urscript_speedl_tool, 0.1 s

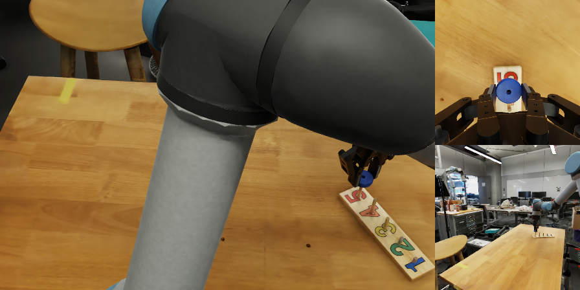R 277 782 686, 0 100 0, 89 0 46, 35. Camera 865, 0 72 70, 100 0 0

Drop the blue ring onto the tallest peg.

speedl(in_tool([0.000, 0.000, 0.018, 0.00, 0.00, 0.00]), a=5)
rq_move(255)
